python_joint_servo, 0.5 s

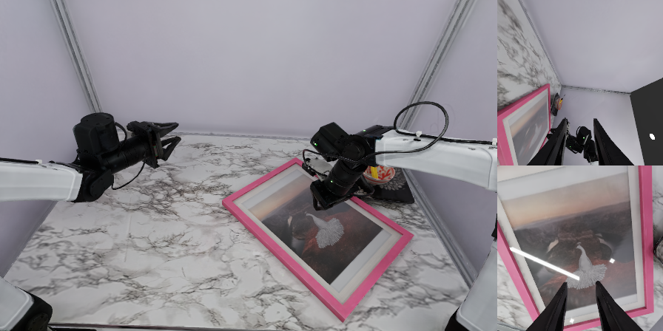R joints 36 103 79 -53 4 5, 322 -188 102, 24 8 -97, 49 -87 5, 38. L joints -18 86 42 39 20 -95, 405 200 247, 77 -63 -6, 11 4 99, 37. Camera -167 24 640, 76 -2 -65, 1 -100 4
right.servo_j([0.623, 1.802, 1.385, -0.918, 0.068, 0.093])
right.gripper.move(0.038)
left.servo_j([-0.316, 1.496, 0.731, 0.684, 0.357, -1.662])
left.gripper.move(0.037)

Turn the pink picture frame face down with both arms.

right.servo_j([0.833, 1.953, 1.538, -1.098, 0.035, 0.186])
left.gripper.move(0.038)
